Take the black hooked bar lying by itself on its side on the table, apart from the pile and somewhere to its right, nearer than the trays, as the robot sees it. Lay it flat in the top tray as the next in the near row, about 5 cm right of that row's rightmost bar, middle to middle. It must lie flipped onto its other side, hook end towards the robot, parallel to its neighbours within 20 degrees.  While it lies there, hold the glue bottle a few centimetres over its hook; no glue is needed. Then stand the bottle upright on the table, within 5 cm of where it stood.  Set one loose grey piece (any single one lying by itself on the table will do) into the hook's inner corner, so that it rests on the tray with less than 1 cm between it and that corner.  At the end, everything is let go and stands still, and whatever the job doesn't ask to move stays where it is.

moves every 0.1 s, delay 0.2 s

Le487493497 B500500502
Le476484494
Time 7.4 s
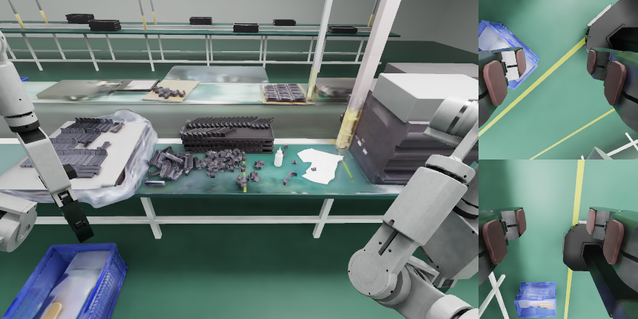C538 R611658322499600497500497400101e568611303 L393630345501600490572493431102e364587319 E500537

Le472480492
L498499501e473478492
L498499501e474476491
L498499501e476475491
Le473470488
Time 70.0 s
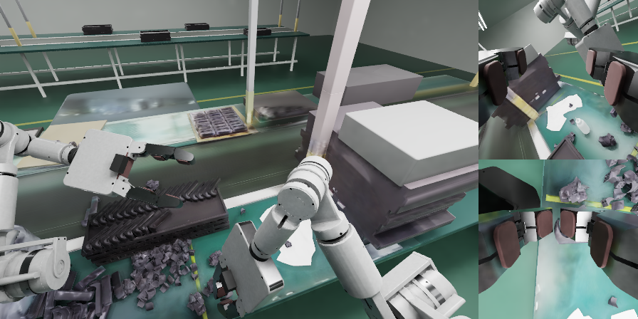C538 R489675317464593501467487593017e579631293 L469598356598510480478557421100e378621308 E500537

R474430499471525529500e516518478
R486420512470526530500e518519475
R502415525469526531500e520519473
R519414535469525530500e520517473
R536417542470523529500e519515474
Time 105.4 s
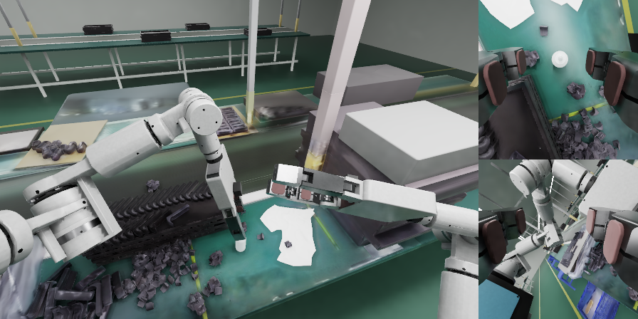C538 R522585342402490520502586551101e605649264 L504663374526597499498500400078e414583330 E500537

L503509495e507514495
L503511495e507517494
L505509494
L502510497
L500513499
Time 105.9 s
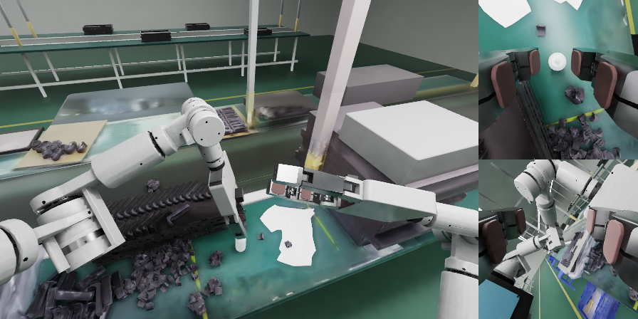C538 R522585342402490520502586551101e605649264 L506668372526597499499500400059e416589328 E500537

L500514499
L500514499
L500514500
L499514500
L500513499e503511495
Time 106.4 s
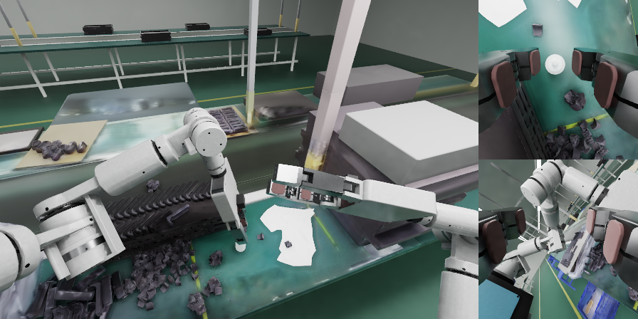C538 R522585342402490520502586551101e605649264 L507674371526596499498500400057e416593327 E500537

L499513499e503511495
L500507499500500500468
L500502499500500500472
L500500500500500500507
hold
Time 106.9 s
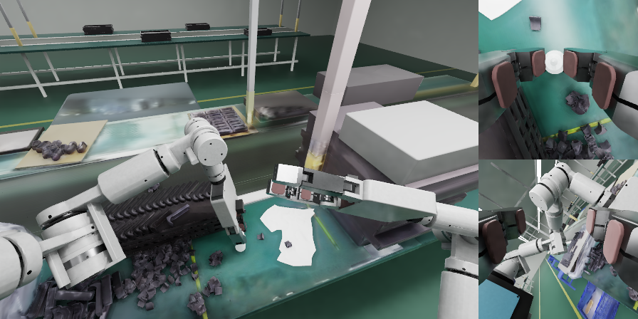C538 R522585342402490520502586551101e605649264 L506679371526597499499500400029e416597325 E500537

hold
L500500500500500500506
L500496500
L500492500
L500488499
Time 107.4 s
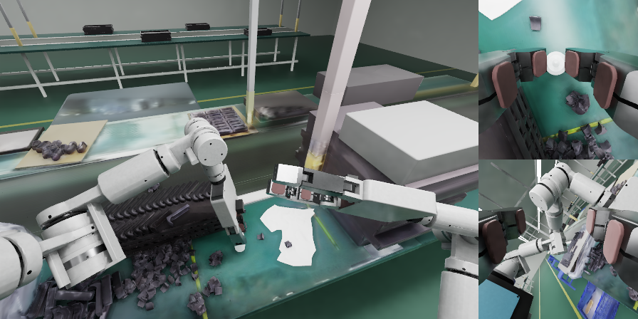C538 R522585342402490520502586551101e605649264 L506680371526597499499500400027e416596325 E500537

L500486500
L501485501
L501488501
L501488500
L500487500
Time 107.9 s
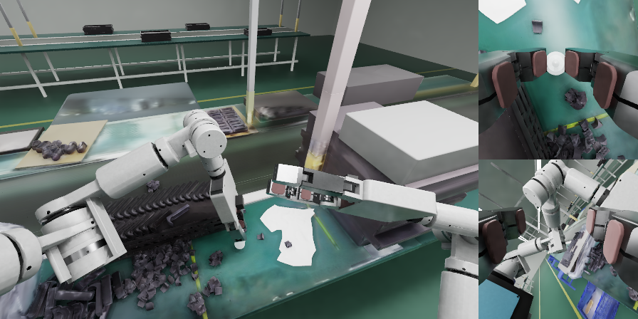C538 R522585342402490520502586551101e605649264 L506674371526597499498500400027e416594326 E500537

L500485500
L500488500
L500488501
L500487501
L500485500
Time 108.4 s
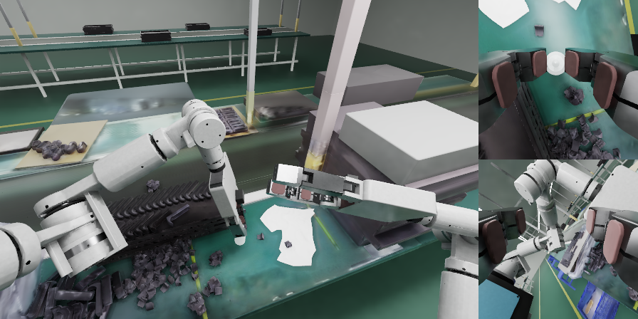C538 R522585342402490520502586551101e605649264 L506668371526597499498500400027e417590327 E500537

L500488500
L501494501
hold
hold
hold
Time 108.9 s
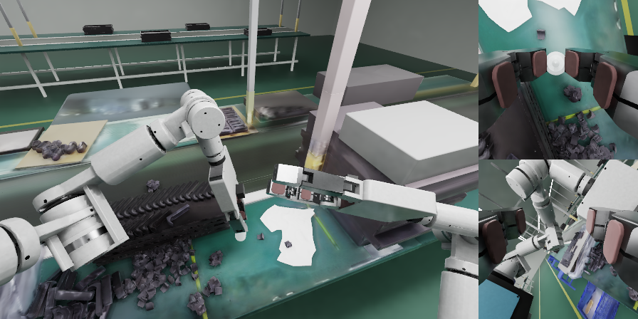C538 R522585342402490520502586551101e605649264 L506662371526597500498500400027e417587328 E500537

hold
L497495500
L494490500
L493487500
L493487500
L493487500
L493487500
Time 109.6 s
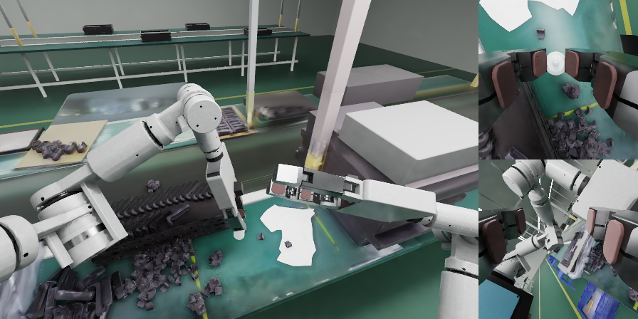C538 R522585342402490520502586551101e605649264 L505658371526597499498500400027e417586329 E500537

L496492501
L495493501
L491491501
L489490501
L489490501
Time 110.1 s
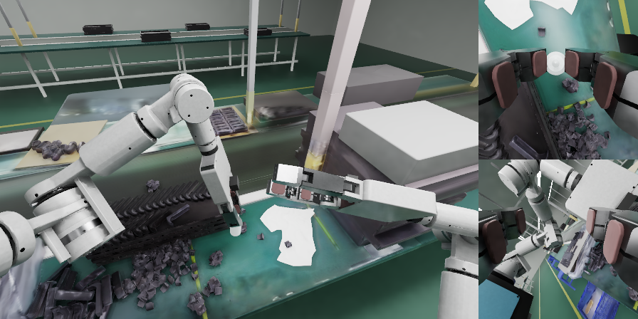C538 R522585342402490520502586551101e605649264 L501653371526597499498500400027e415584329 E500537

L490490501
L490490502
L493494501
L492495501
L489495501
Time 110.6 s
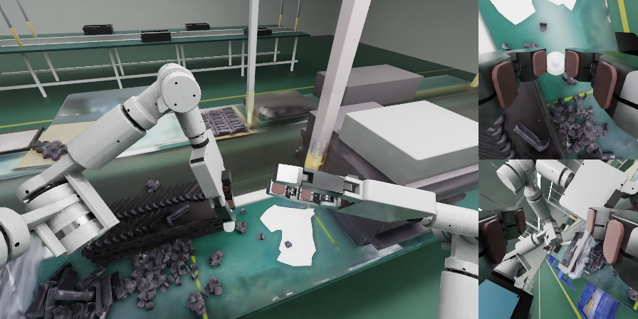C538 R522585342402490520502586551101e605649264 L496649372526597499498500400027e411582330 E500537

L487494502
L487494502
L487493502
L487493502
L492496501
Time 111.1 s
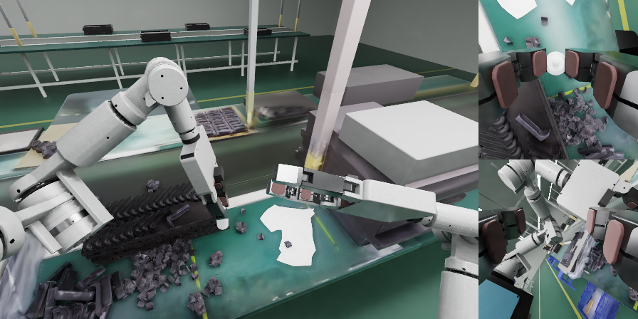C538 R522585342402490520502586551101e605649264 L490646372526597499498499400027e407582331 E500537

L492497501
L488497501
L486497502
L486496502e498504499
L486496502e499505499
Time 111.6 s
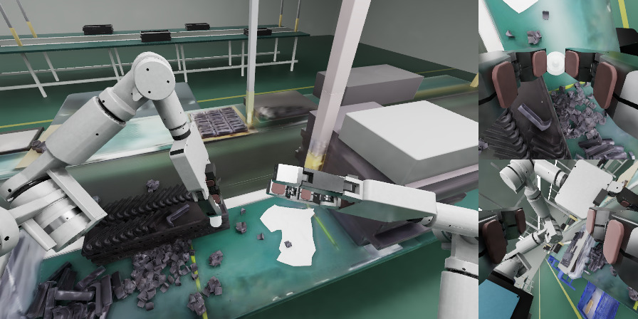C538 R522585342402490520502586551101e605649264 L485644373526597499498500400027e403581331 E500537

L488497502
L492498501
L491498501
L488498502
L486498502
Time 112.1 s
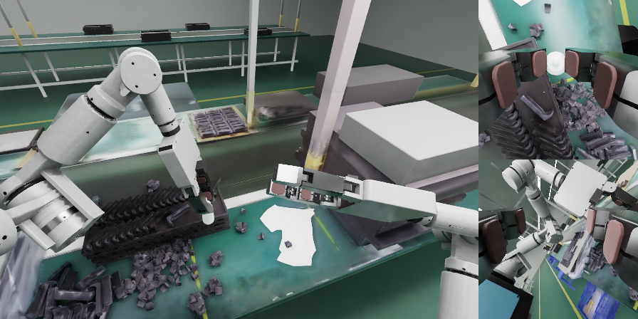C538 R522585342402490520502586551101e605649264 L479642374526597499498500400027e401583331 E500537

L485499502e498505499
L486499502e500506498
L487499501
L492498501
L491499502
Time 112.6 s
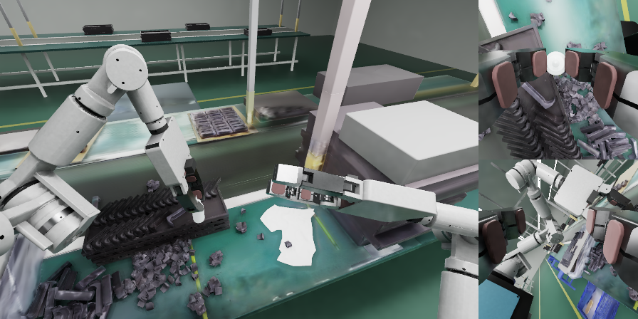C538 R522585342402490520502586551101e605649264 L471641375526597499498500400027e398584331 E500537

L488500502
L485500502e499505498
L486499502e501505498
L487500502
L487500502
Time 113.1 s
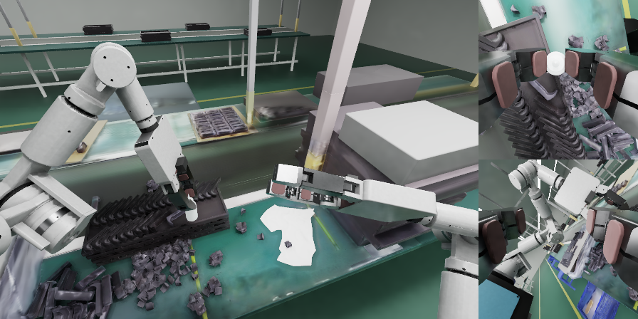C538 R522585342402490520502586551101e605649264 L464641376525597499499500400027e395586330 E500537

L491500501
L491500501
L488500502
L485500502e499504499
L486501502e500504498
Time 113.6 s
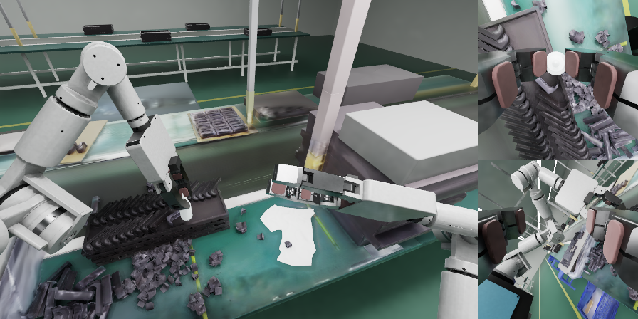C538 R522585342402490520502586551101e605649264 L460641377526597499498500400027e393587330 E500537

L489501502
L489500502
L490500501
L491501501
L492501501
